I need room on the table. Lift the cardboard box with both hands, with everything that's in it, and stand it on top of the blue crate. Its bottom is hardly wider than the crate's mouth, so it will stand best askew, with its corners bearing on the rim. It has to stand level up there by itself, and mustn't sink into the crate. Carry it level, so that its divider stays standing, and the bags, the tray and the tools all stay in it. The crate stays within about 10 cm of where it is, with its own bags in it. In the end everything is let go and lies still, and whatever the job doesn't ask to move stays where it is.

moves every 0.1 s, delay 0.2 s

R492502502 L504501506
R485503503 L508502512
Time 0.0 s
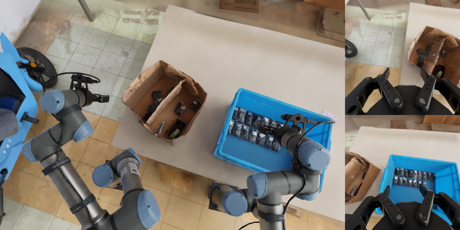C573 R610712297509586550598500482087 L409718338513589544598496480088

R466508506497501502500 L517505527501503499500
R453512509494503504500 L524507538502505498500
R435518512487505508500 L533510551504510496500
R429520514483507510500 L537512556506513495500
R424524514477510513500 L539515560508517493500
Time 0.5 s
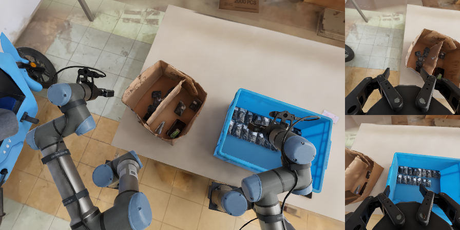C573 R597716300507589545598503480087 L415720348516588545597495476088

R424527514474511515500 L540516559508519492500
R426531514472512516500 L540519558508521492500
R427533514472511517500 L540520557509522492500
R431538513474511515500 L539525556509520492500
R433541513475510515500 L538527555508519492500
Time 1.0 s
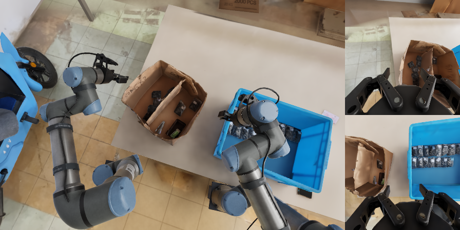C573 R564727306490599510592513462087 L433727374538579547586489450088

R439549513480509511500 L537535551506515494500
R443554514484507509500 L535540547505512496500
R458557511492504505500 L528546534503506498500
R468557509496501503500 L522547525502503499500
R484543505 L512538511
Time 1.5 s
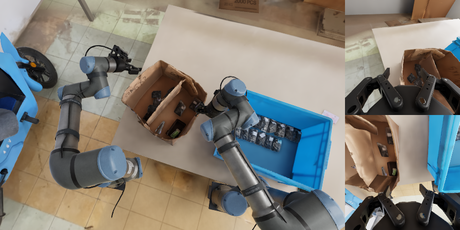C573 R536748312471594481582515445087 L450742397557570543569488429088

R490532503 L508529505
R498514501 L502513500
R498507500 L502506500
hold
hold
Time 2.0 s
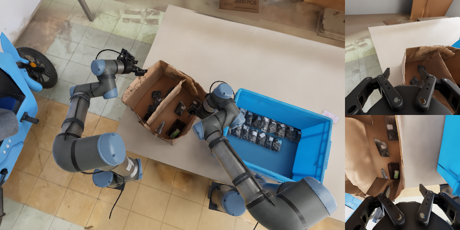C573 R530764314469593479582515445087 L454756401558569543568488428088

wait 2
R499505500 L500505498
R498511500 L500511497
R496522500 L501522496
R495530500 L502530496
R495535501 L503535496
R495536501 L503536496
R496530502 L502530497
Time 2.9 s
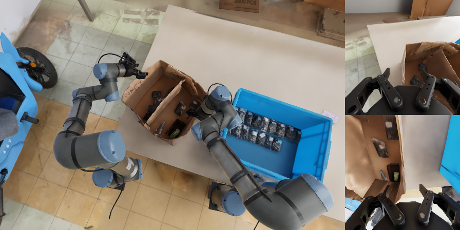C573 R528771314469593480582515445087 L455763400558569543568488428088

R497525501 L502526497
R498518502500501500460 L502518498500501500460
R498515501500501500460 L502516499500501500460
R499509501500500500460 L501508500500500500460
R500504500500500500460 L500504500500500500460
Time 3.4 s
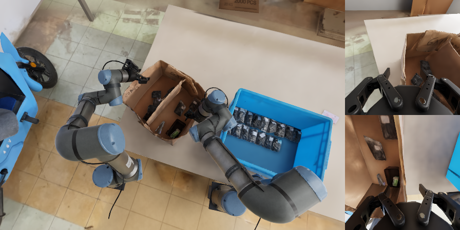C573 R527783315469593480582515444076 L456775399558569543568488428078

R500501500500500500460 L500500500500500500460
R500500500500500500460 L500500500500500500460
R500500500500500500473 L499499500500500500470
R500500500500500500489 L500499500500500500485
R500499500500500500492 L502500499500501499493
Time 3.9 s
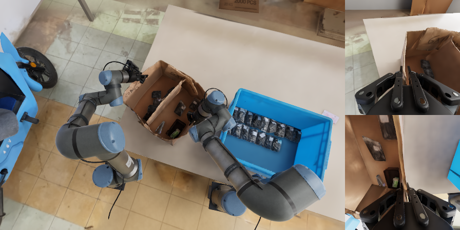C573 R526785315469593480582515444009 L456777399558569543568488428011

R500499501500500500492 L502499500500500499493
R500499501500500500492 L502499500500500499493
hold
hold
hold
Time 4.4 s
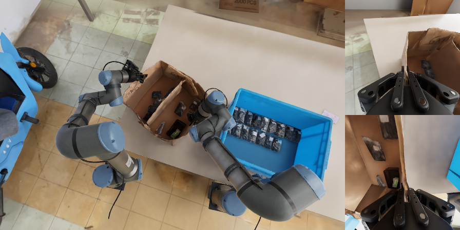C573 R527785315469593479582515445007 L456777399558569543568487428007

hold
R500492501 L501493500
R501486500 L500486500
R501469500 L500469500
R500458501 L500457501
R500440501 L500439502
R500433501 L500431501
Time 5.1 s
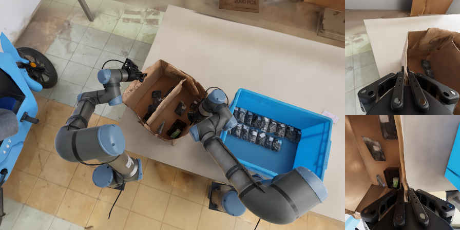C573 R527779315469593479582514444007 L456771398558569542568487428007

R500426501 L500424501
R500426501 L500425501
R500434500 L500433501
R500443500 L500442500
R500461500 L500460500
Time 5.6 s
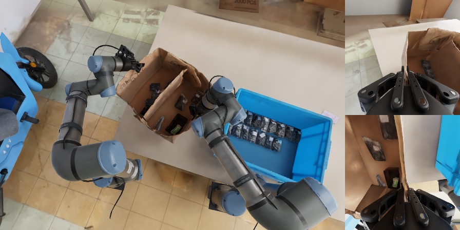C573 R527749315469593479582514444007 L456742399558569543568487428007

R500472500 L499471501
R500487500 L499486501
R500493500 L499492500
L499497500
L499497500
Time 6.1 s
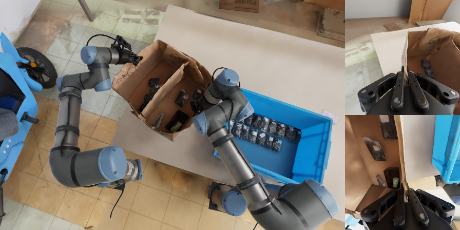C573 R527735315469593479582515444007 L456728399558569543568487428007

L500498500
L500498500
L500498501
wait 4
R500495500 L500494500
R501490500 L500489500
R504478498 L503477498
R507470497 L506469497
R520461492 L520460492
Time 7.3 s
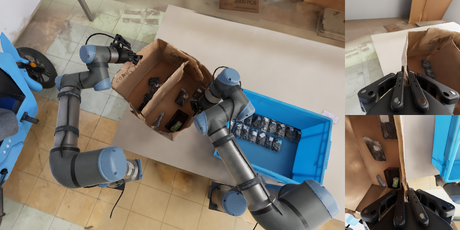C573 R527732315469593479582515444007 L456725399558569543568487428007

R531459487 L531458488
R548465479 L549465482500501501493
R555473475500502500492 L558473479500502501493
R561487471 L567487477500503501493
R560493470500504499492 L568492478500503500493
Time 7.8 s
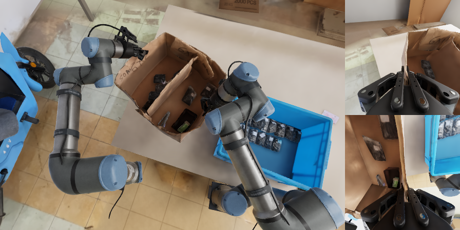C573 R539716310469593480582515444007 L469708394558569543568488427007

R559500469500504499492 L570499479500504500493
R557500469500505499492 L570500481500504500493
R556502469500505500492 L571501481500505500493
R555501469500505500492 L570501482500505500493
R554501469500505500492 L571501482500506500493
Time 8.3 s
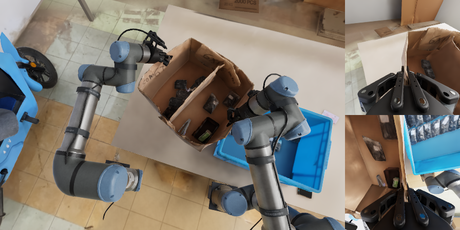C573 R565713296468593482578515439007 L500705384561569539563488423007

R553501469500505500492 L570501482500506500493
R552501469499506500492 L571501482500506500493
R552501469499506500492 L571502482500505500493
R553501469499506500492 L571501482500505501493
R553501470500505500492 L570501481500505501493
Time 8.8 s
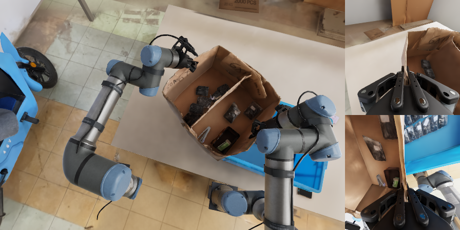C573 R589713282466593485572515433007 L532705375564569534556488418007

R553501470500505500492 L570501481500506501493
R553501470500505499492 L569502481499505500493
R554501471500505499492 L570502480499505500493
R555501471500505500492 L569502480499504500493
R557501472499504500492 L569502479500504501493
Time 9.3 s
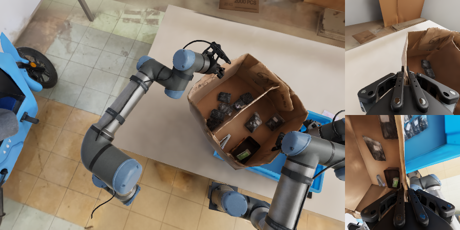C573 R612713268465593488566515427007 L564705366567569528549488413007

R558501472499503500492 L569502478500503501493
R561502472 L569504477
R562503472500502500492 L568505476500502500493
R559507475 L561512478
R554511478 L554517479
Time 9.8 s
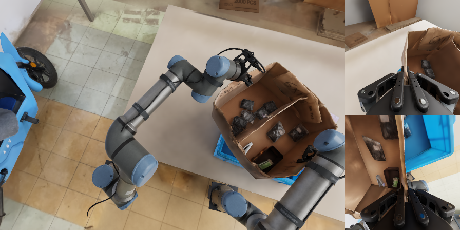C573 R638713255465593489562515423007 L595705356568569524544488411007

R539518485 L537525486
R526522489 L526527490
R511522495 L511525497
R505519497 L505522499
R501515500 L500517501
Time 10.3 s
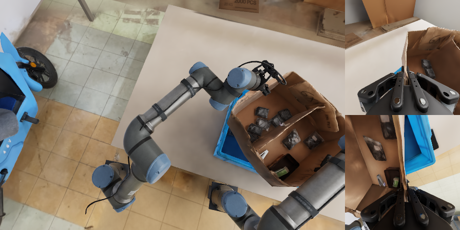C573 R657719247465593490561515423007 L614713348569569523543488410007

R500513500 L499515501
R500508500 L499508500
R500504500 L499504500
hold
hold
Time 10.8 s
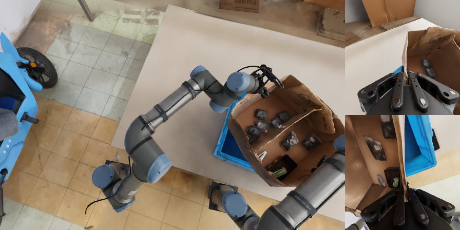C573 R657725247465593490561515423007 L615719348569569523543488410007

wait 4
R500500499500500500540 L499501500500499500540
R500500499500500500540 L499501500500500500540
R500500499500500500540 L500501501500500500540
R500500500500500500540 L501500500500501500540
R502495501500500500540 L497497499500500500540
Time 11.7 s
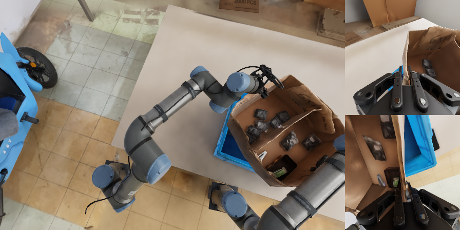C573 R657725247465593490561515423027 L614719348568569524544488411026

R504489501500500500540 L493495497500500500540
R509477503500500500526 L483484494500500500532
R512468504500500500513 L477475492500500500519
R516458505 L468467488500500500507
R518453505 L466465487
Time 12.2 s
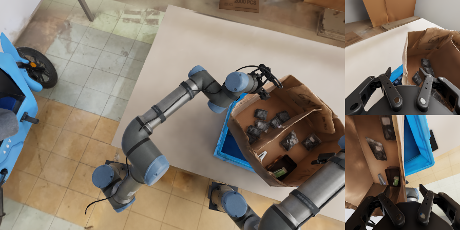C573 R659720248465593490561515423087 L611716347568569524543488411084

R518455505 L466465487
R517459505 L470468489
R512472504 L478477492
R508480503 L484484494
R503492501 L493494497
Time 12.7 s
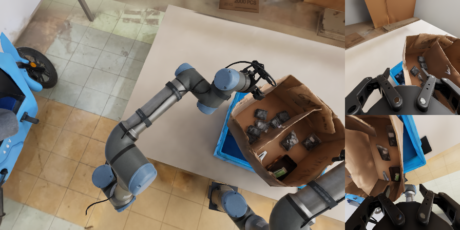C573 R667701250465593490561515423087 L597701342568569524543488411087

R502496501 L496497498
hold
hold
hold
hold
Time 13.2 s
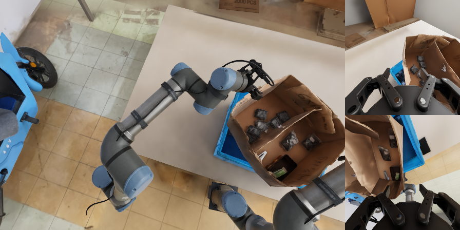C573 R668697250465593490561515423087 L594699341568569524543488411087

hold
hold
hold
hold
hold
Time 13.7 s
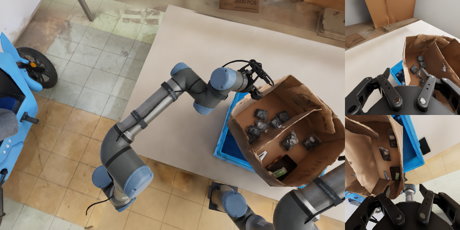C573 R668697250465593490561515423087 L594699341568569524543488411087

hold
hold
hold
hold
hold
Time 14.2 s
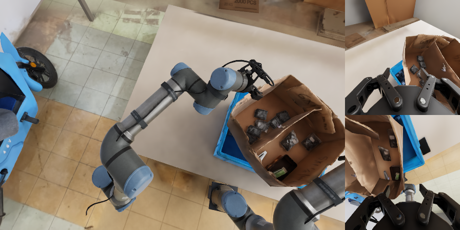C573 R668697250465593490561515423087 L594699341568569524543488411087

done
